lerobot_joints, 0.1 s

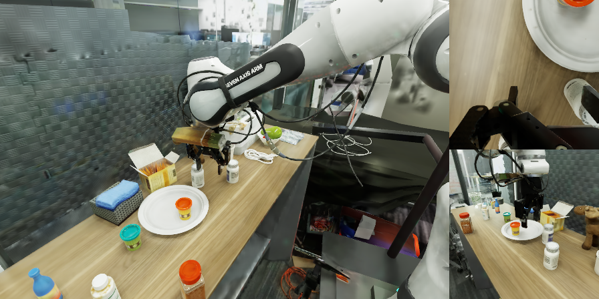R joints 1 14 -10 -108 1 121 74, 605 -94 110, -1 -1 -100, 99 10 -1, 67. Camera 301 429 530, 37 -79 -49, -90 -43 0
{"j1.pos": 1.2, "j2.pos": 14.0, "j3.pos": -10.3, "j4.pos": -107.5, "j5.pos": 1.0, "j6.pos": 120.6, "j7.pos": 74.3, "grip.pos": 81}

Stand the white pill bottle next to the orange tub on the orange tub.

{"j1.pos": -1.7, "j2.pos": 12.6, "j3.pos": -11.6, "j4.pos": -109.8, "j5.pos": 2.0, "j6.pos": 122.0, "j7.pos": 68.7, "grip.pos": 81}
